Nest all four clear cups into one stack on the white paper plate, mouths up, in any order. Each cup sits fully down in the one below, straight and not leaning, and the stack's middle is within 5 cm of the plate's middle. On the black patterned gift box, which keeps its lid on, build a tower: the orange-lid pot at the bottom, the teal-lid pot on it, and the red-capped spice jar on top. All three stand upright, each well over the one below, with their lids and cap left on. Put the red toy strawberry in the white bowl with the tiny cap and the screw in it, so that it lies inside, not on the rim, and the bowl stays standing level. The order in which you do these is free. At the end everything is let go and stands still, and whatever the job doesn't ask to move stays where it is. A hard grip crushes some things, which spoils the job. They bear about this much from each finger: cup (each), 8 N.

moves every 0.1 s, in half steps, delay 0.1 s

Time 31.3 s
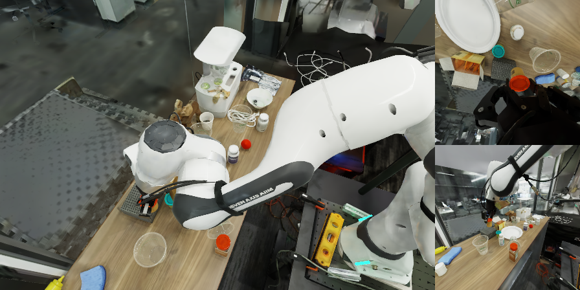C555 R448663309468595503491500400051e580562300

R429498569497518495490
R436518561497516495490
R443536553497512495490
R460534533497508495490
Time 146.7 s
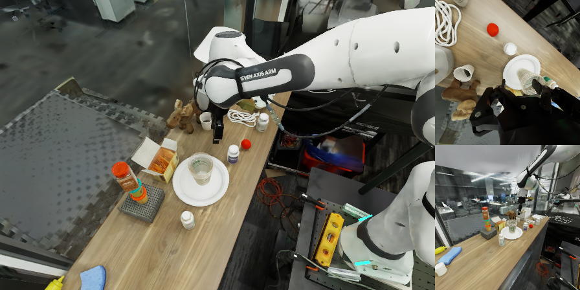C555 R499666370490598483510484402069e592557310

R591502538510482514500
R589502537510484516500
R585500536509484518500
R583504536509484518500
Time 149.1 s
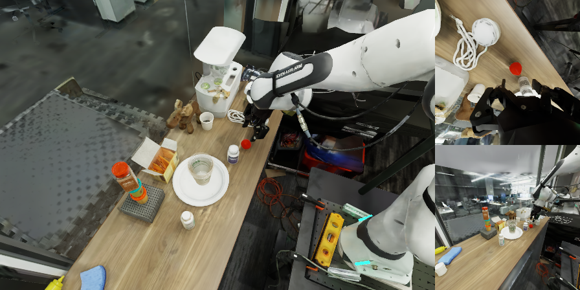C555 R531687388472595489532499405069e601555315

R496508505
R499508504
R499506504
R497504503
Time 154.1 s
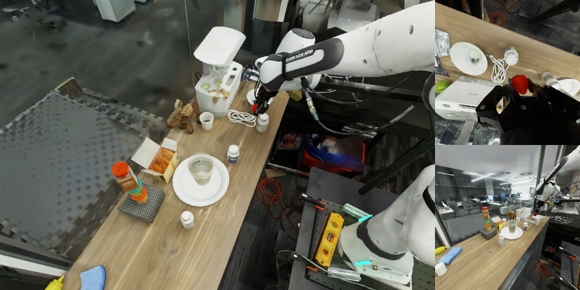C555 R540676412476597505484501401040e603555317

R523514609505552485490
R524514607505552485490
R525512609505552485490
R525512609505554485490
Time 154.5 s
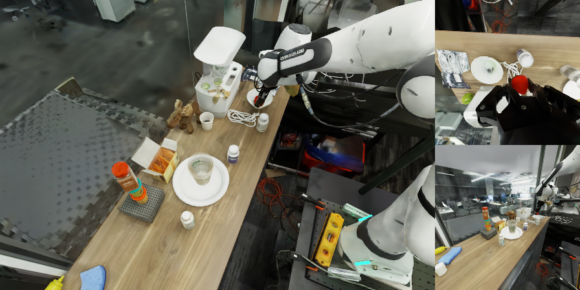C555 R545677425482598512459504409040e598559321

R525512603505552485490
R516512579502538486490
R514510568501534485490
R512508559500530487490
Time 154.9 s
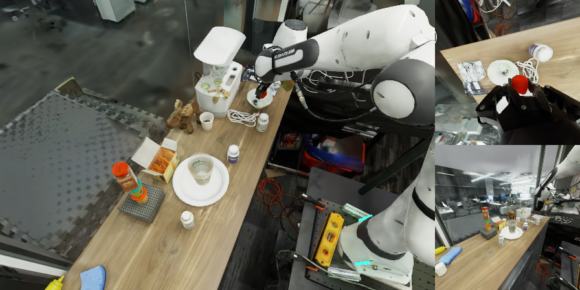C555 R548679438488598518440507420040e593564326

R514506555498528487490
R514504549498524487490
R511504537498518487490
R508504532497516489490
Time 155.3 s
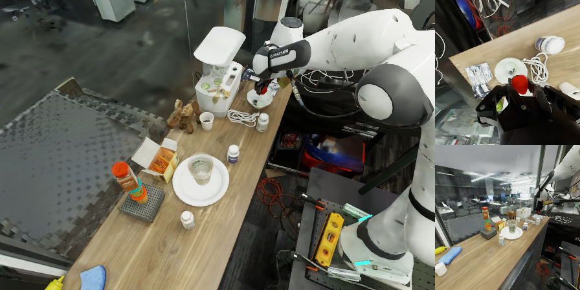C555 R550679444492598519431509428040e590567329

R508504528497514489490
R508502526497514489490
R510502526497514489490
R510502526497516489490
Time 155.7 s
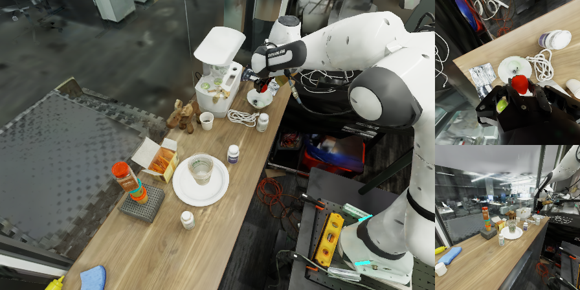C555 R551680447494598520427510432040e588569330

R509502524499514489490
R506502519499510489490
R506502513497506491490
R504502508497504491490
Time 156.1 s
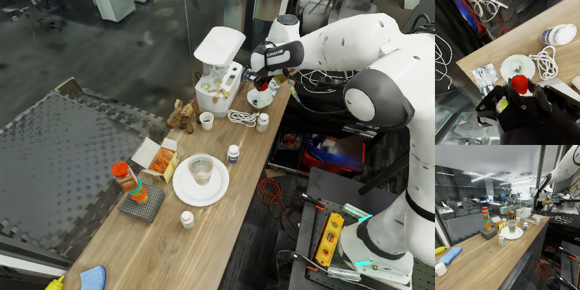C555 R552680450496598521424510436040e587571331

R504500506497504491490
R504500506497504491490
R504500506497504491490
R503500505498504493490
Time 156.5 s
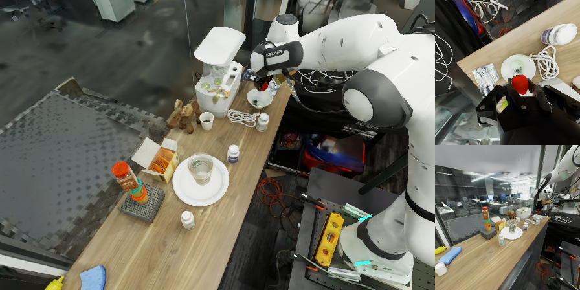C555 R552680450497598520424511436040e586571332

R501502504
hold
hold
hold
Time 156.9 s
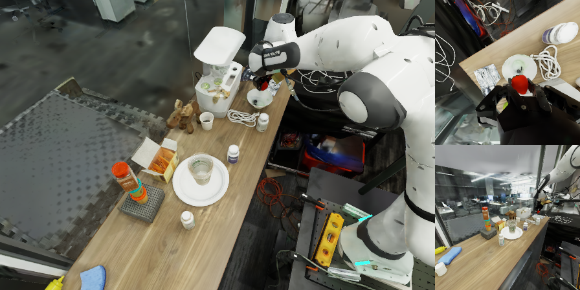C555 R552680451500598519423513438040e585572332

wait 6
R499512496
R500526494
R500550494
R501574492
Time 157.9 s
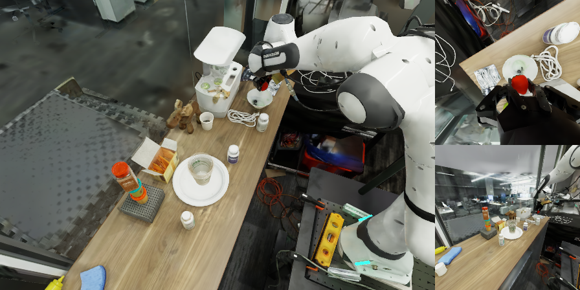C555 R552681451501598519423513438040e585573332

R499564497
R497566503
R496562507504500506490
R495558509504500506490
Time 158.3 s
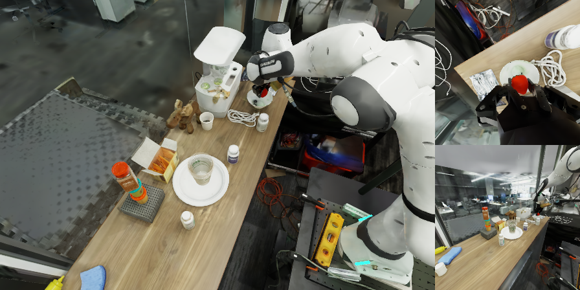C555 R553689449503598518423514437040e583576334

R495544509504500506490
R495538509504500508490
R495534509504500508490
R495530509504500508490
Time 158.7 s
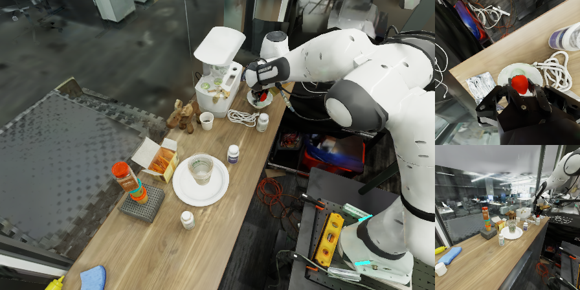C555 R553695449504598518423514437040e581578335

R495528509504498508490
R495528509504498508490
R494530511504498508490
R494530511504498508490
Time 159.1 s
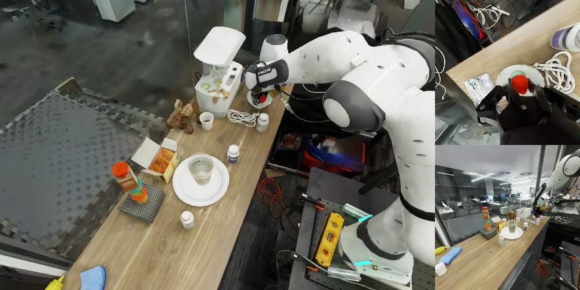C555 R553698449503598518423514438040e581579336

R494528511504498506490
R494522511504498506490
R494516511504498506490
R494510511504498508490
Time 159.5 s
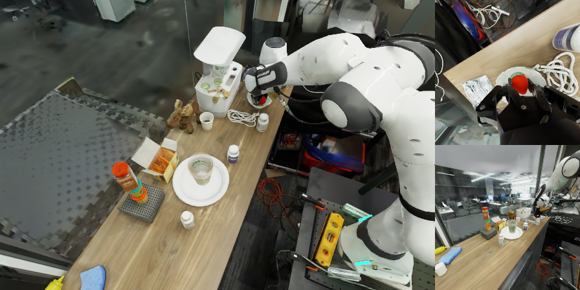C555 R553701448504598517423514438040e581580337

R492508512504498508490
R495508509504498506490
R498506506
R499504502
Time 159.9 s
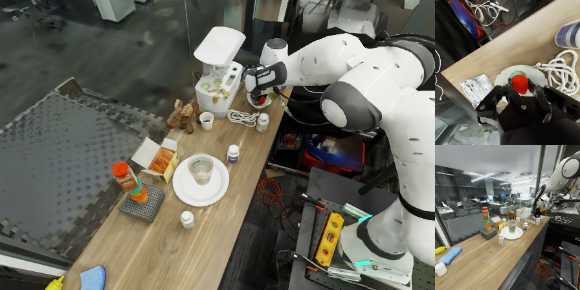C555 R552701450501598519423513438040e581581338

hold
hold
hold
hold
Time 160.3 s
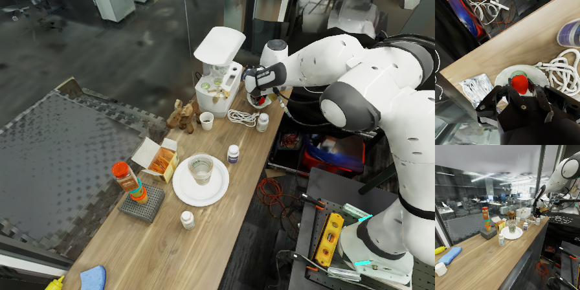C555 R552702450501598520423513438040e581581338

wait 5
R501496498500500500515
R501496498500500500515
R501496498500500500515
R501496498500500500509
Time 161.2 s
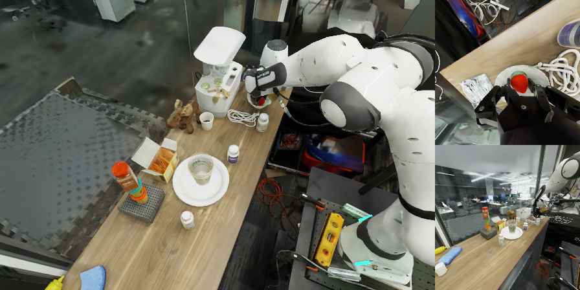C555 R552702450501598520423513438049e581581338

R501480496
R499462496
R501420492
R502386486
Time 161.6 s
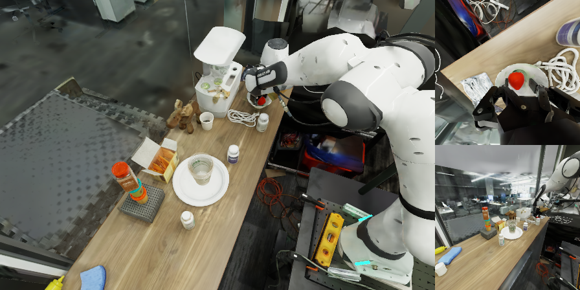C555 R552700451500598521423513438055e581580337

R506362468
R509350454493500496500
R510376449493502496500
R512404451493504496500
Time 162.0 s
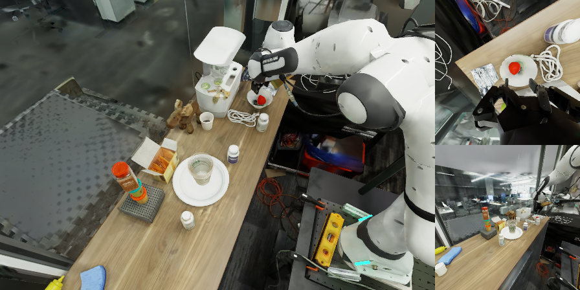C555 R551681450498597522424513436055e585572331

R514448463493506496500
R516480476496506494500
R515500486496506492500
R516506490496504492500
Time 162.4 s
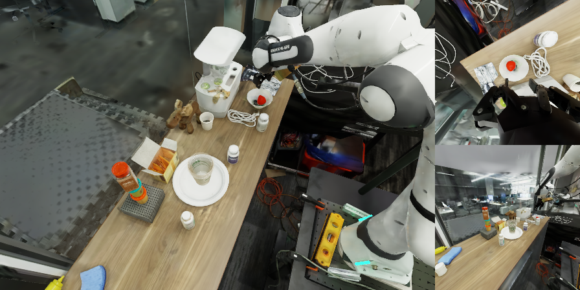C555 R551671445496598521424511436055e590566326

R513504494496504492500
R509500497498504493500
R507498498498504493500
R504496499
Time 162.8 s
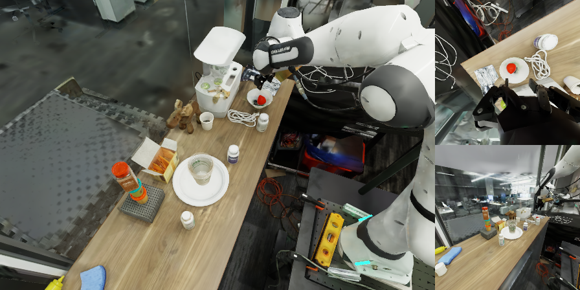C555 R552672444498598520424512436055e590565326

hold
R499498504
R498498506
R498498506
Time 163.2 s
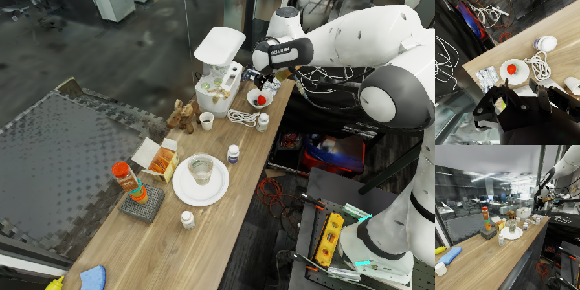C555 R552672444500598519423513437055e590565326

R498500506
R499502504
R501504504
R501504504
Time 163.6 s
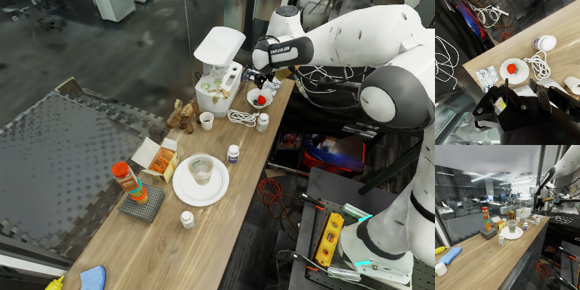C555 R552671444500598519423513437055e590565326

R501504504
R501504504
R501502503
hold
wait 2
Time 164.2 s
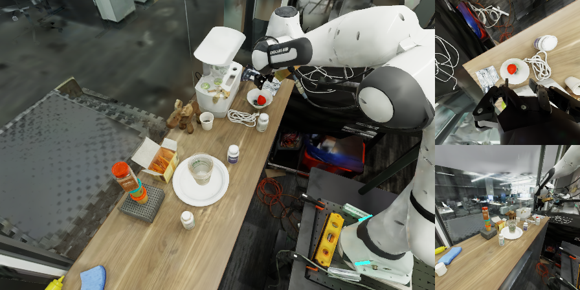C555 R552672444501598519423513437055e589566326

hold
hold
hold
hold
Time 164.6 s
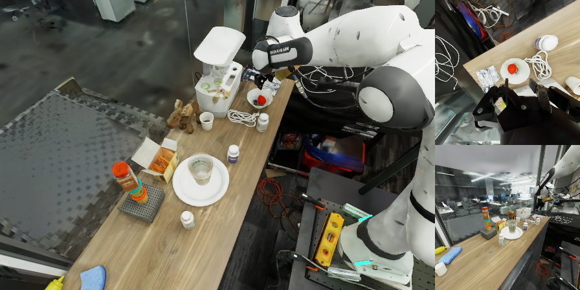C555 R553672445501598519423513437055e589566326

hold
hold
hold
hold
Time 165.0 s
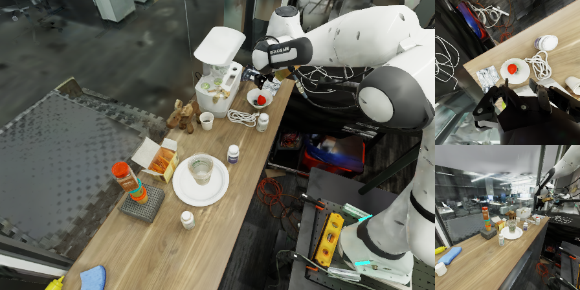C555 R553672445501598519423513437055e589566326

hold
hold
hold
hold
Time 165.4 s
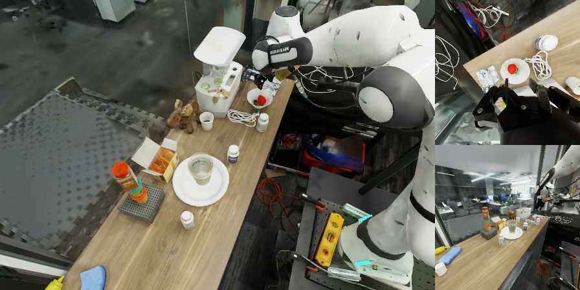C555 R553672445501598519423513437055e589566326

done
